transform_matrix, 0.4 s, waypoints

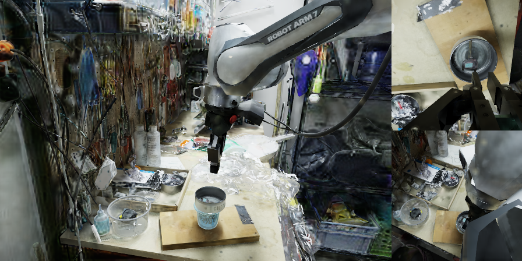R 548 -1 195, 5 2 -100, -39 92 0, 16. Camera 209 528 506, 57 -75 -32, -79 -61 2
matrix: -0.918 -0.393 0.053 0.548 -0.392 0.920 0.020 -0.001 -0.057 -0.002 -0.998 0.195; gripper: 0.016

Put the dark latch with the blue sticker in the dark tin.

done
